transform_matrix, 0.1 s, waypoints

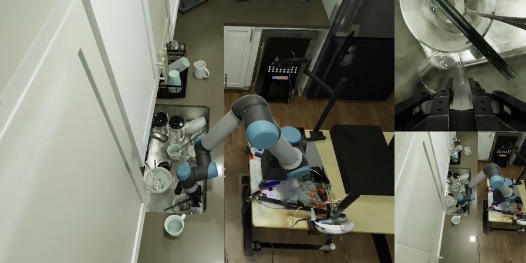R 448 268 -69, -26 15 -95, -28 -96 -8, 20. Camera 425 849 1425, 3 -58 -82, -100 -5 0
matrix: 0.922 -0.283 -0.265 0.448 -0.249 -0.956 0.154 0.268 -0.297 -0.076 -0.952 -0.069; gripper: 0.020

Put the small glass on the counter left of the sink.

matrix: 0.921 -0.288 -0.261 0.445 -0.255 -0.955 0.152 0.269 -0.293 -0.073 -0.953 -0.079
